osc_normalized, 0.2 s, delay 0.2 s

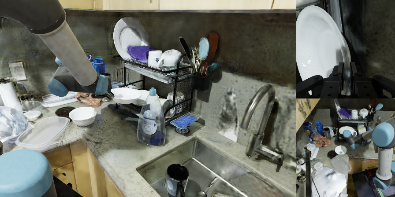R 456 370 170, 66 -12 -74, -73 12 -67, 8. Camera -8 -398 552, 63 66 -41, 73 -68 3

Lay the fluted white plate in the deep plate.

[0.172, 0.032, -0.027, -0.009, 0.012, 0.001, 1.00]
